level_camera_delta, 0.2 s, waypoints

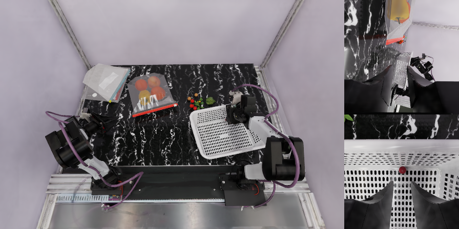R 302 880 496, -15 77 62, 97 1 23, 31. L -306 845 471, 62 24 75, 14 -97 19, 26. Camera 948, -1 86 51, 100 1 0

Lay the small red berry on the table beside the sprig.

R498525509500501500499 L500500500500500500499
